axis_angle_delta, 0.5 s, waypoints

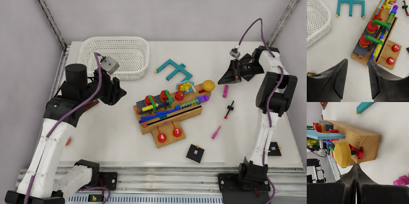R 432 -248 101, 11 90 -43, 29 -44 -85, 0. L 259 175 294, 65 -63 -42, -67 -74 7, 37. Camera -182 46 958, 50 1 -86, 1 -100 -1

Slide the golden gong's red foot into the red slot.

right position: -0.6 2.3 -2.3; rotation: 0.86 0.37 -0.35 9.4
left gripper: 3.8
